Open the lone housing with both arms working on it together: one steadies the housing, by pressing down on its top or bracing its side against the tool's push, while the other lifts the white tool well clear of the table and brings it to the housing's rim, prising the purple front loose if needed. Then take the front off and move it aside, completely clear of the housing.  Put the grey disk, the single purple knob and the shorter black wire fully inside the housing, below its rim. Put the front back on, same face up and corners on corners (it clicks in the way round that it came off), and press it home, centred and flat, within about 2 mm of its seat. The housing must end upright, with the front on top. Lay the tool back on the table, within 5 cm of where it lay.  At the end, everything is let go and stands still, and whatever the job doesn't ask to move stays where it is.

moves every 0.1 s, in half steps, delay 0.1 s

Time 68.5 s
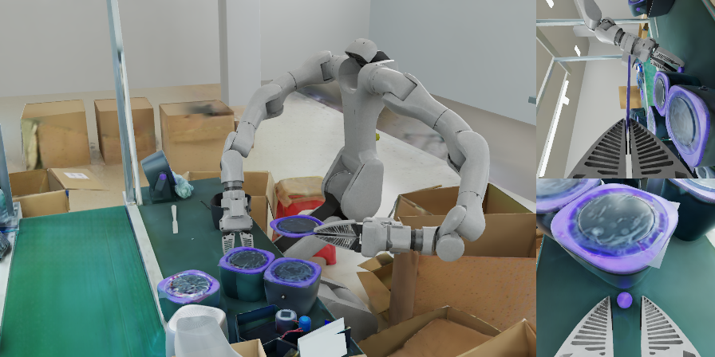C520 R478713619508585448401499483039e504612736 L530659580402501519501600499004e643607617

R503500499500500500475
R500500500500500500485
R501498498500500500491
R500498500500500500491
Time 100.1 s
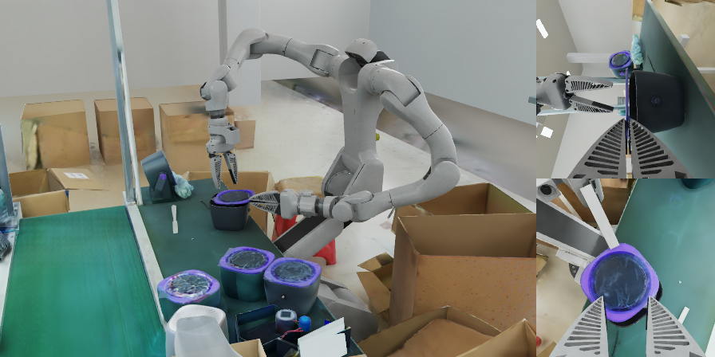C520 R462677714511599487426499433069e485568798 L483684698408507538507600498004e638644645

L490500503
L490502503500502500496
L489500502
L490500503
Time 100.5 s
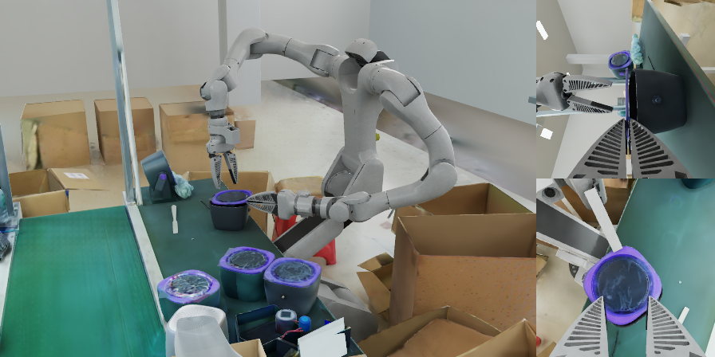C520 R462677714511599487426499433069e485568798 L481684698408507539507600497004e636644645

L494502504
L494504504
L494504504
L496504505
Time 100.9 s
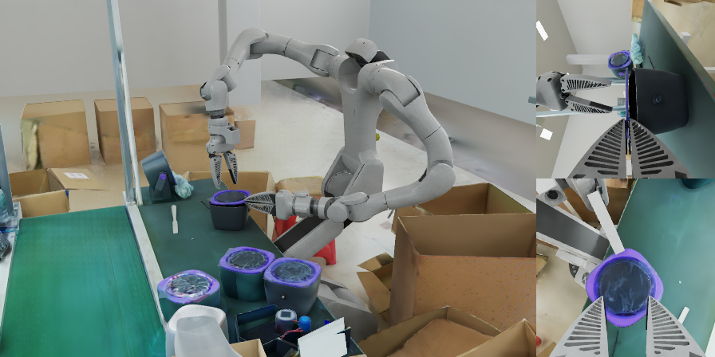C520 R462677714511599487426499433069e485568798 L479685698408507539507600497004e634645645

L499504504
hold
hold
hold
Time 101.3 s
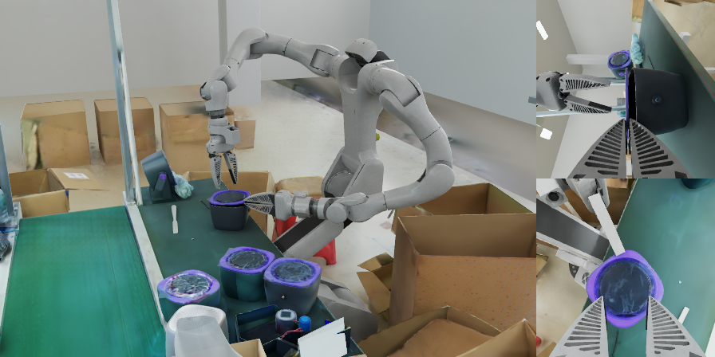C520 R462677714511599487426499433069e485568798 L479685698408507539507600498004e634645645

R502506501 L499500502
R502510501 L499498502
R502510501
R502508501 L499498502
R500508500
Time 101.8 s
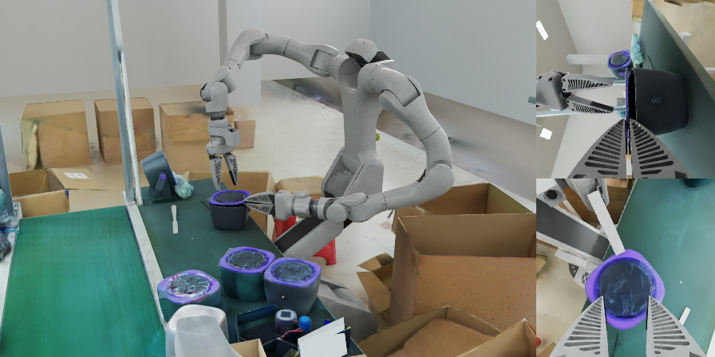C520 R462679714510599487426499433069e485569798 L479685698408507539507600498004e634646645

R501510498 L501498504
R503510499
R502508501
R499508502
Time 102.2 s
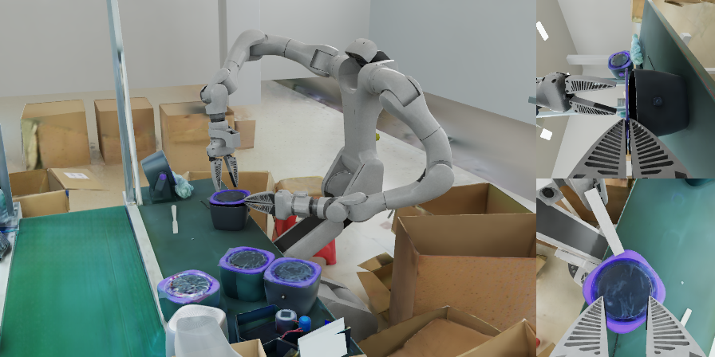C520 R462681714511599487426499433069e484570798 L479685699408507539507600497004e634646645

R502510501 L500502500
R502510501501502498500
R502508501
R502508501
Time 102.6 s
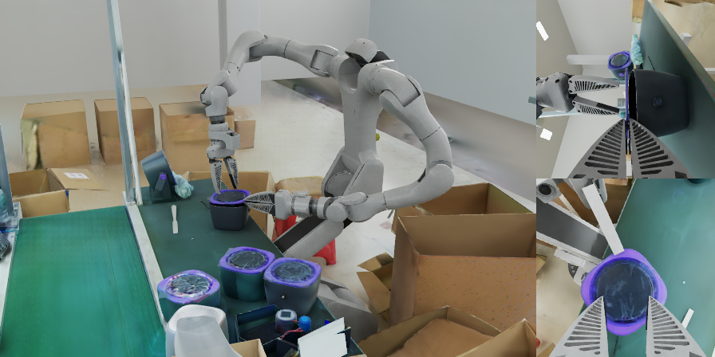C520 R462683714511599487426499433069e484571798 L479685699408507539507600497004e634646645

R503508499
R503510499
R503508499
R502504501
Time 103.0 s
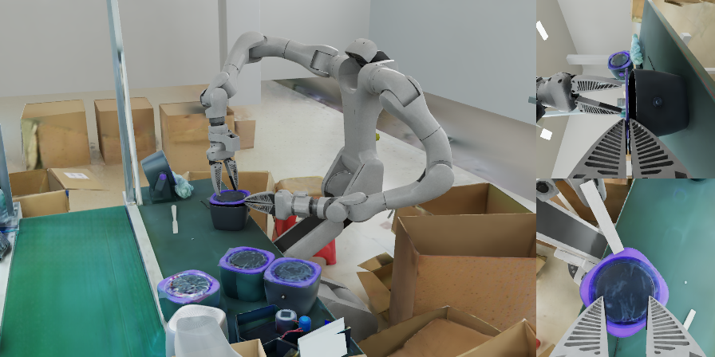C520 R462684714511599487425500433069e484571797 L479685699408507539507600497004e634646645

R500504500
R501504498
R501504498
R500504500
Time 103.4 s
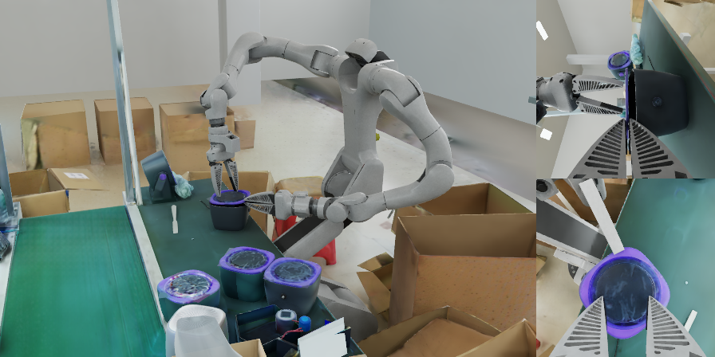C520 R462685714511599487425500433069e484572797 L479685699408507539507600497004e634646645

hold
R500502500
R500504500
hold
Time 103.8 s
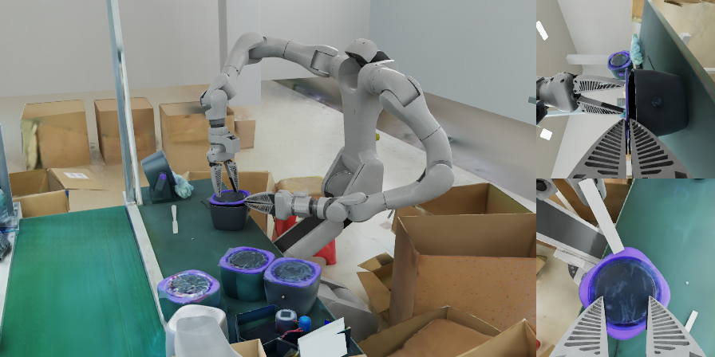C520 R462686714511599487425500434069e484572797 L479685699408507539507600497004e634646645

R500504500
hold
R502504501
R502504501
R500500500 L500500500
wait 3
L500496500500500500514
L500494500500500500506
L501496498
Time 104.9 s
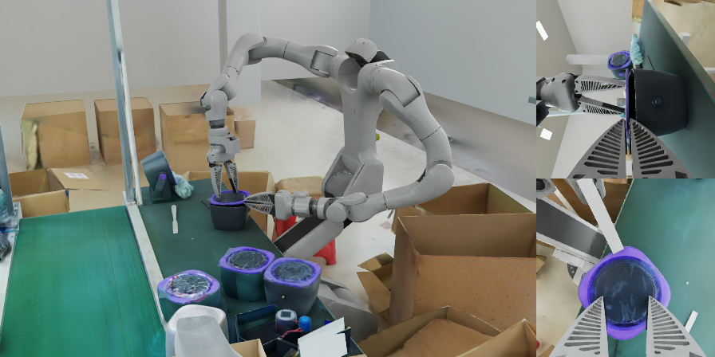C520 R462686713511599487425500433069e484572797 L479684699408507539506600497011e634646645

hold
R500502500
hold
hold
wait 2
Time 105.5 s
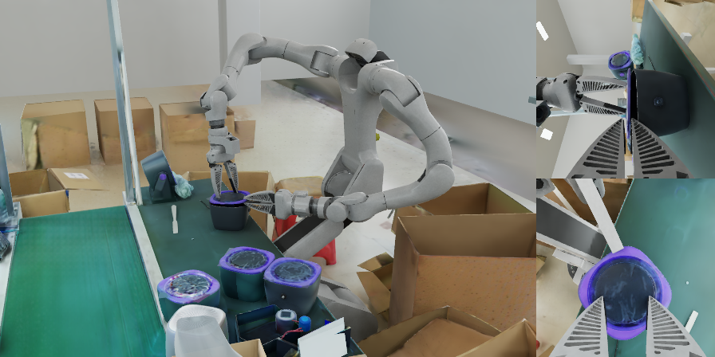C520 R462686713511599487425500434069e484572797 L479684699408507539507600497009e634646645

hold
hold
hold
R500502500
hold
hold
hold
hold
hold
R498502499
hold
hold
hold
hold
R500502500
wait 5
L504498499
L507498498
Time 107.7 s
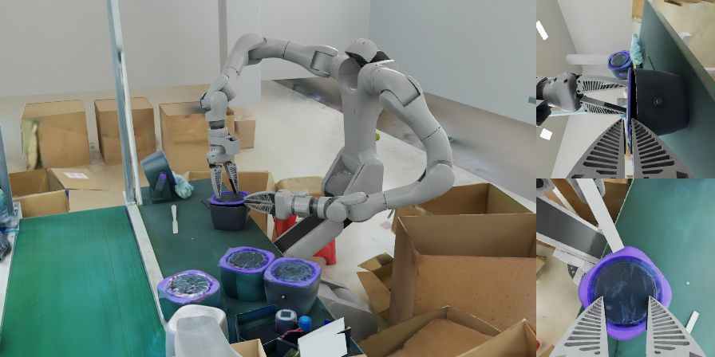C520 R462687713511599487425500434069e484573797 L480685699408508539507600497009e634645645

L510498497
L510498497
L510498497
L510498497
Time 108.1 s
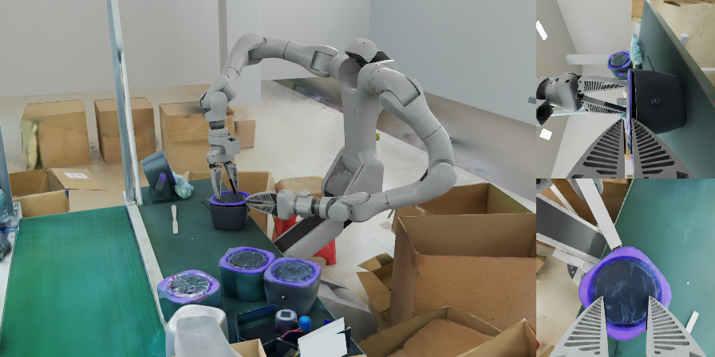C520 R462687713511599487425500434069e484573797 L481685698408508539507600497009e636644645

L510498495
L507498498
L507498498
L508498496
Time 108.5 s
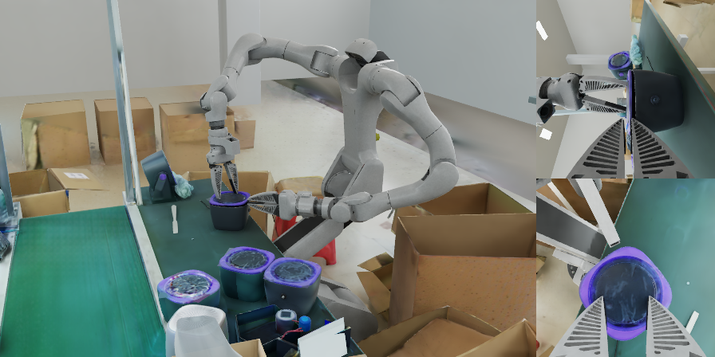C520 R462687713511599487425500434069e484573797 L483684697408508539507600497009e637643644

L510498495
L509498499
R500502500 L504498499
hold
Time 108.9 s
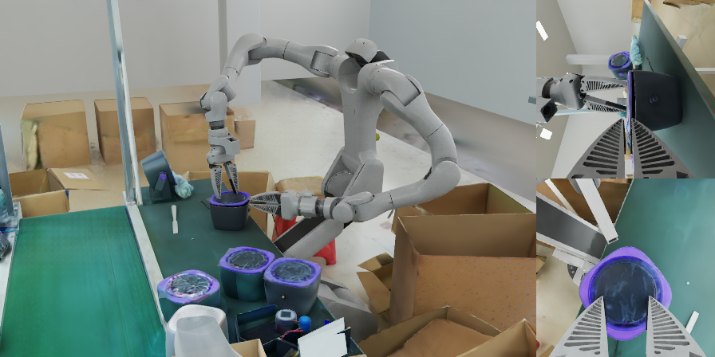C520 R462687713511599487425500433069e484573797 L484684697408508539507600497009e638643644

R500502500
R500502500
R500504500
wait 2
R500504500
hold
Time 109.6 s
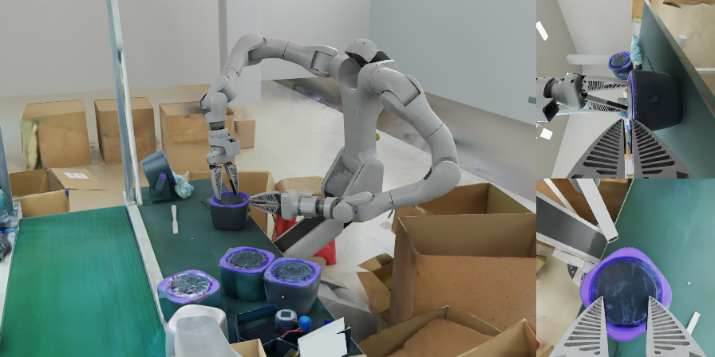C520 R462688713511599487425500434069e484573797 L484684697408508539507600497009e638643644

hold
R500504500
R500504500
R500500500
hold
R500498500
R500496500
R500494500
R501494503
R501494503
R497496501
R497496501
